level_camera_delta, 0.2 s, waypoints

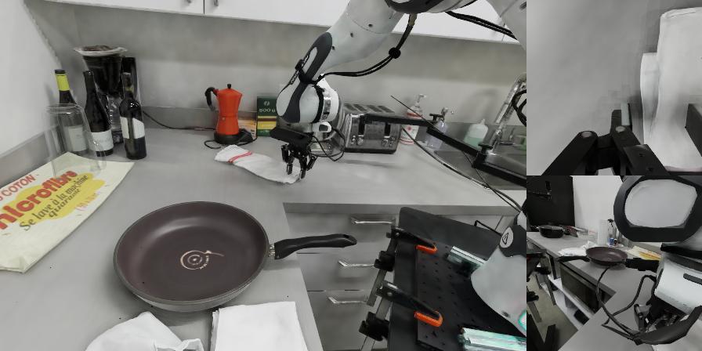R 151 449 908, 0 100 0, -78 0 63, 47. Camera 470, 4 45 89, 100 -8 0

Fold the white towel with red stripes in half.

R500499498500500500460
